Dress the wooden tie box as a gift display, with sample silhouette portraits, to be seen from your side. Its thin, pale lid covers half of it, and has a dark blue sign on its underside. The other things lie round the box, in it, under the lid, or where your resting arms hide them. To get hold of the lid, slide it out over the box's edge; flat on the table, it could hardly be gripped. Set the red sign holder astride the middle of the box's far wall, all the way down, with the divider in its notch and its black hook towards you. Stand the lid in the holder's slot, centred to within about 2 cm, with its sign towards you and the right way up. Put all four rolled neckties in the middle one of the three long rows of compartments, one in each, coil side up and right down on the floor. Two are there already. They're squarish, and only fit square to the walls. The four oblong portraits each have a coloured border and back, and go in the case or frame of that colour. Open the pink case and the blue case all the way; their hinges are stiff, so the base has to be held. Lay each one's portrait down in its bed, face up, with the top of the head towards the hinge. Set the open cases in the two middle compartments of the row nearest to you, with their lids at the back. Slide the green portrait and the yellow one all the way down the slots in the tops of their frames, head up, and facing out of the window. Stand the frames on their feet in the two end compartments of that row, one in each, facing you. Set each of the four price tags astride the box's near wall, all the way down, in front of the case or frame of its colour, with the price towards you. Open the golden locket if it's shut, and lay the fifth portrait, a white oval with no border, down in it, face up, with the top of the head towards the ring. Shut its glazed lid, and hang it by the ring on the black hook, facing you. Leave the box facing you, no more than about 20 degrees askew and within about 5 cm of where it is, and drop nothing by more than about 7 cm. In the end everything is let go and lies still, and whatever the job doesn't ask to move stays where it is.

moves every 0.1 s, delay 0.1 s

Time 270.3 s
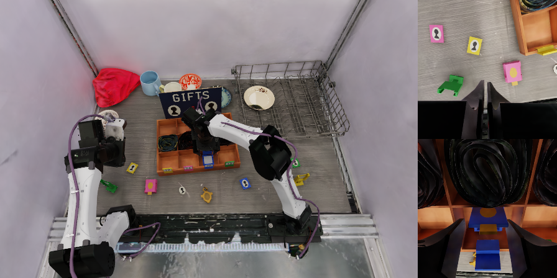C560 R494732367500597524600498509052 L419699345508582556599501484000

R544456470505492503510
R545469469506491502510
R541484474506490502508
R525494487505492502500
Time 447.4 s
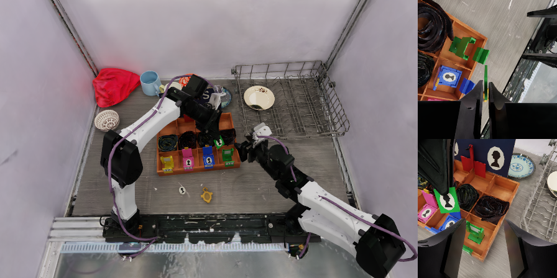C560 R526695361448516584585497553048 L506699365570571494548447430003

R535527486477506488500 L506518505514511510498
R536527484477506488500 L505517505514511511498
R536522485479506489500 L506514506514511510498
R541515484480508489500 L510513503515513510498
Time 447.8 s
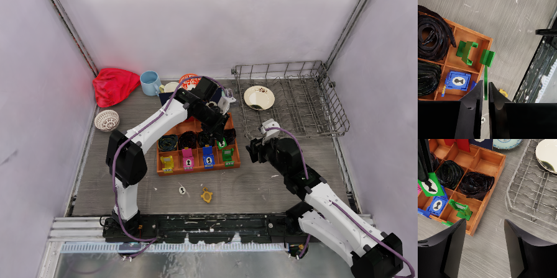C560 R539697359458536583589499545048 L510701364564577496540462417003

R542516482478508489500 L509514502515513510498
R537517482479506489500 L506513504514512510498
R540516482478507489500 L507513504515513510498
R540517481477506489500 L508512504516514511498
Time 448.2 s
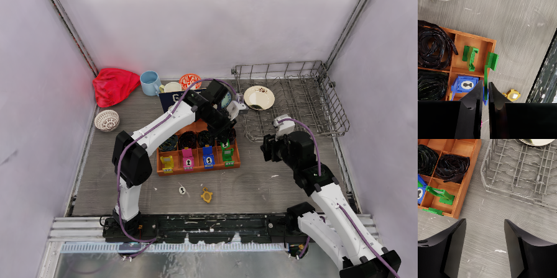C560 R552696357471550582594499533048 L514702363559581498531475408003

R534515483479504490500 L507511504514512510498
R534514484479504491500 L508511503513512510498
R529514482479502493500 L506512504512511509498
R527512483480502494500 L504513505512510509498
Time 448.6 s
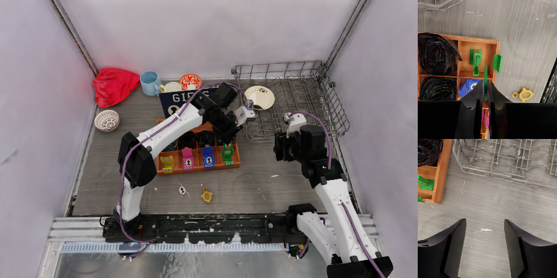C560 R564697354483563575597497524048 L517703363554584501520489403003

R523510485483502495500 L503512504511509508498
R516510485484500496500 L502514505508506506498
R513509485486499498500 L501516506506504505498
R511507486488499499500 L501518506504502504498
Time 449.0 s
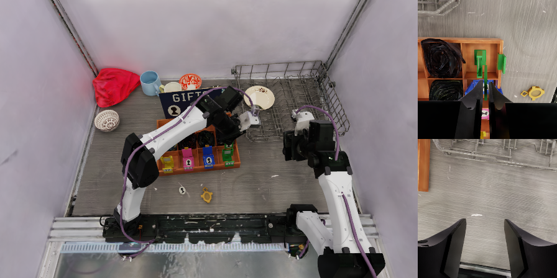C560 R571697352489573568598497519048 L518704362550586504512497401003

R510506488489499499500 L501520506503501504498
R507507489490498499500 L501522505503501504498
R506506490490498499500 L501524504502501503498
R507505490491499500500 L502524504502501503498
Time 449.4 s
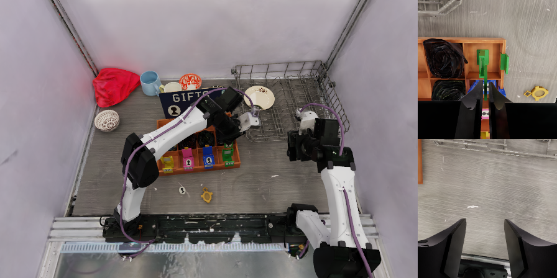C560 R575697350491577563599497517048 L518705363549587505512499401003

R506505491491499500500 L502521504502501503498
R503506492492498500500 L503516505503501502498
R500506493493497500500 L503515504503501502498
R498507494494497500500 L502515503502501503498
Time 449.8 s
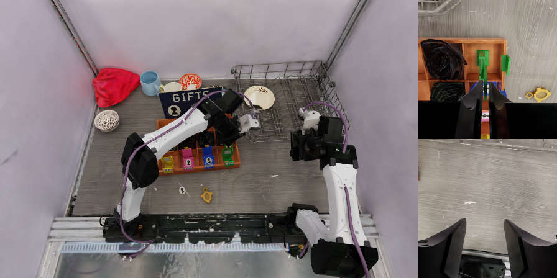C560 R577697349492580560599498515048 L518707363549587505511499401003

R498506495495498500500 L501514503502500503498
R499505495495498500500 L501513503502500503498
R499505496496498500500 L501512503
R500505496496498500500 L500511502
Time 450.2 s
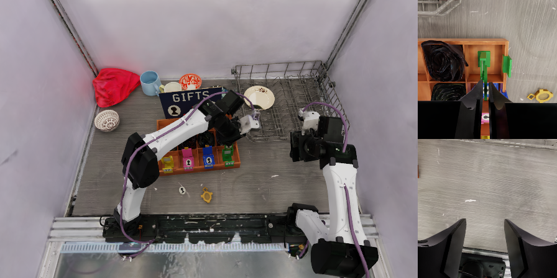C560 R577698348492581558599498516048 L518709363548587506511501401003

R499504497497498500500 L500507502
R499502498 L499502501
hold
L500498500
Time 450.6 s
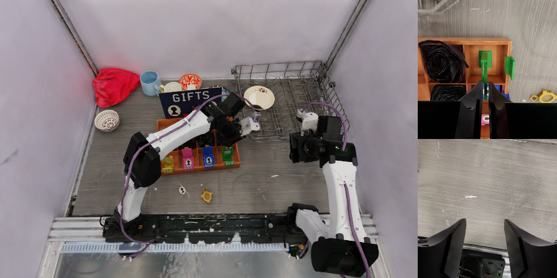C560 R577699347491583556598499518048 L518712364546588506511501401003

L500498500
L500498500
L500498499
L500498499
L500498499
L500498500
L500498499
L499500501
L497502503499499500498
L496503504
L497503504
L498503502
L498503502
L498503502
L498503502
L498503502
L498503502
L499503502
L499503501
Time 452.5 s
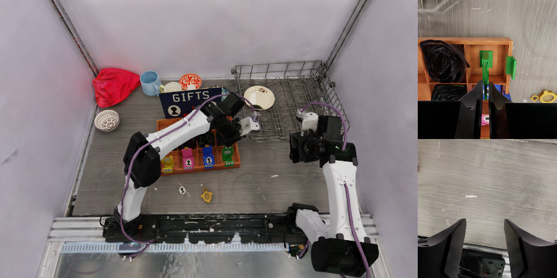C560 R577699347491583555598499518048 L518712364546588507511501401003

L500503500
L501503499
L501502499
hold
